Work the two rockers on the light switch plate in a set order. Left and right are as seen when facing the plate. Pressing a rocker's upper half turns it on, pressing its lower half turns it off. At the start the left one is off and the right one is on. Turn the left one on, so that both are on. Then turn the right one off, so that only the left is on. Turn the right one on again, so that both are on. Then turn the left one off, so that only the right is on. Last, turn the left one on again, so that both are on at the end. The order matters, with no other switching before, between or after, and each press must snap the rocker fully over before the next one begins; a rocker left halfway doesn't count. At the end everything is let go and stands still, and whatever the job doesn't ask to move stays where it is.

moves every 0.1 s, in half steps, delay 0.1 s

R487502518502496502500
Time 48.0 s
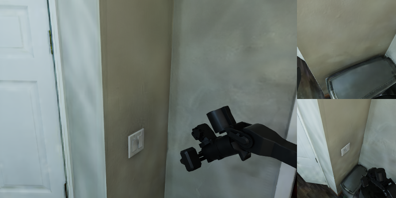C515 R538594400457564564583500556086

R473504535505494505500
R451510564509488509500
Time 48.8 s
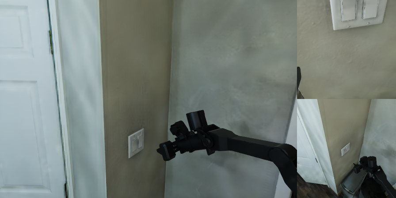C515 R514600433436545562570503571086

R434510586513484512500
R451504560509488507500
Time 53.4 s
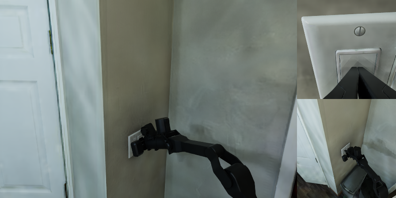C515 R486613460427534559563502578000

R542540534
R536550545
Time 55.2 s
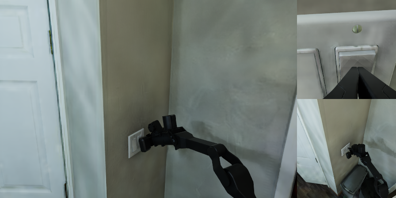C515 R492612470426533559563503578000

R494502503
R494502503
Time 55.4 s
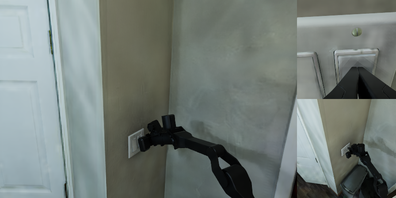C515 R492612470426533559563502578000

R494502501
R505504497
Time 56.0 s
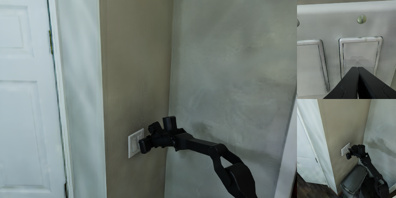C515 R491616465426534559563502578000

R463544459
R472524482
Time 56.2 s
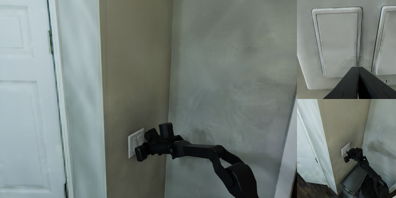C515 R487620460426534558562502578000

R482510498
R489504505
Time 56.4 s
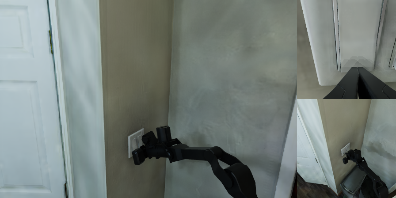C515 R485621460426534559563502578000

R494502503
R494504501
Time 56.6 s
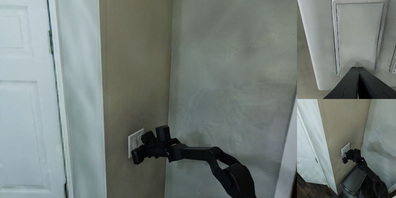C515 R485621461426534559563502578000

R494502503
R505502497
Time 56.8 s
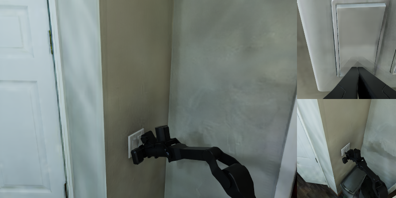C515 R485621461426534558563502578000

R514500490
R516482488
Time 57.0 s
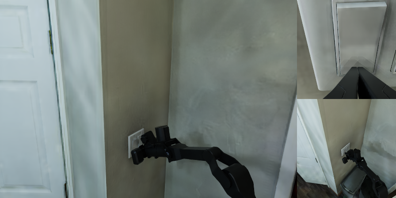C515 R486622460426534559563502578000

R511458491
R501450496
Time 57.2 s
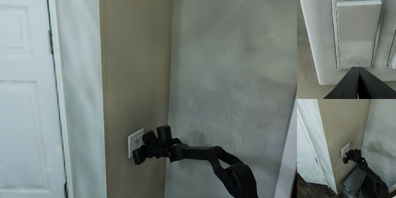C515 R487618459427534559563502578000

R492456501
R489476505
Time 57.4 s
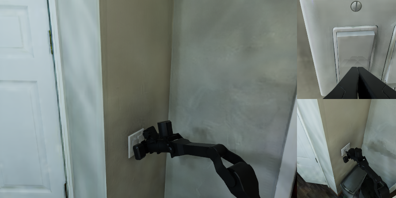C515 R487613460426533559563502578000

R487492508
R491504507
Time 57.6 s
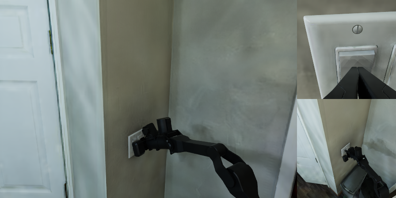C515 R485611460426533559563502578000

R493504505
R494502503
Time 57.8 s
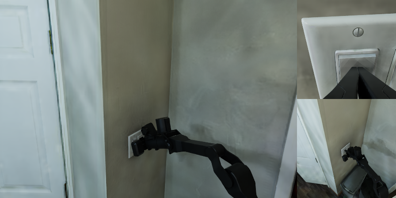C515 R485611461426533559563502578000

R494502503
R496502499
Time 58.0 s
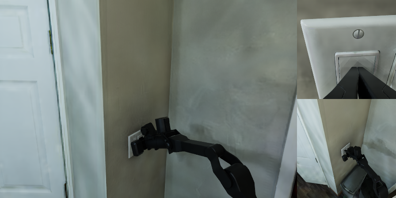C515 R485612461426534558563502578000

hold
R498504502
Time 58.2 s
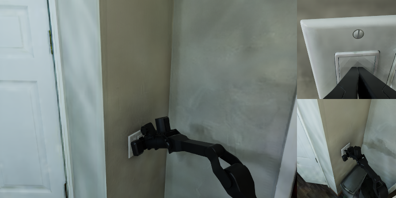C515 R485612461426534558563502578000

hold
R496504499
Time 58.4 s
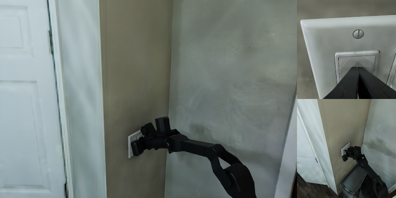C515 R485612461426534558563502578000

R496504499
R496504499
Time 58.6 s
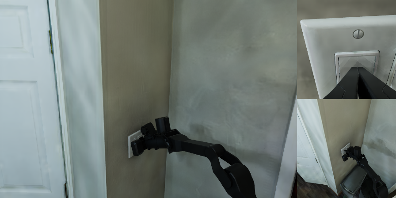C515 R485612461426534558563502578000

R496502499
R496504499
R496504499
R496502499
R496504499
R496504499
R505504495
R515502490
R529496478500502500540
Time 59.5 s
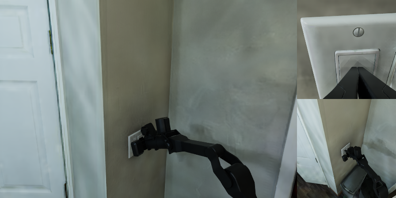C515 R486612460426534559563502578000

R537484469502500500540
R550472456502500500540
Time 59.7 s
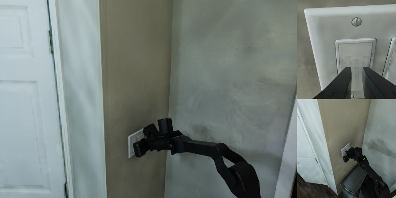C515 R490610457427533559563502577030

R559468450500500500540
R559468452500500502538
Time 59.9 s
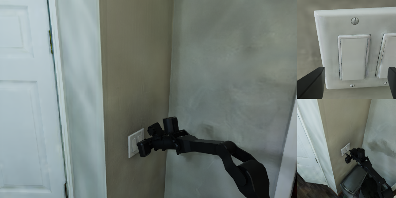C515 R496607452427533560564502577060

R552472457500500502526
R535482468
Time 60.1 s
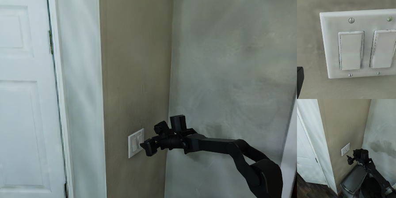C515 R501603448427533560564502577087

R523490479
R510496489
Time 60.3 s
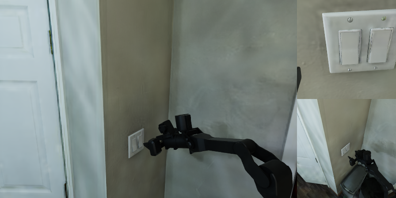C515 R504602446427532560564502577086

R503500496
hold
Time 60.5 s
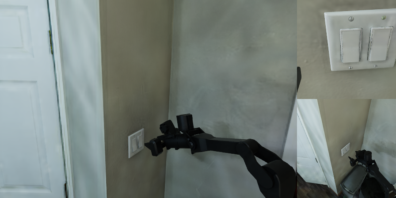C515 R504602446427533560564502577086

hold
hold
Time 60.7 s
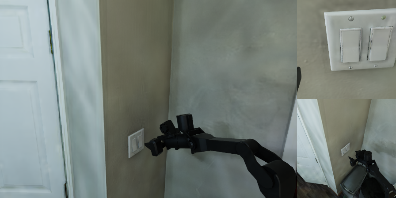C515 R504602446427533560564502577086

hold
hold
